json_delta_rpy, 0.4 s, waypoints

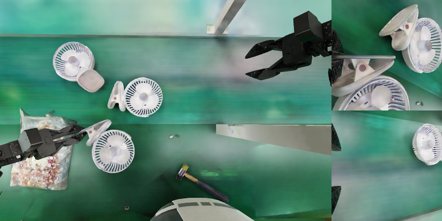R 465 -195 194, -3 55 -84, 100 -4 -6, 51. L 249 368 81, 25 -63 -74, -91 -42 5, 5. Camera 278 92 782, 7 -3 -100, 0 -100 3

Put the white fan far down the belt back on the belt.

{"right": {"position": {"x": 0.8, "y": -0.3, "z": 0.8}, "rotation": {"roll": -0.1, "pitch": -0.1, "yaw": -0.2}, "grip": 0.57}, "left": {"position": {"x": -0.1, "y": 0.3, "z": -23.7}, "rotation": {"roll": 0.1, "pitch": 0.1, "yaw": 0.1}, "grip": 0.00}}
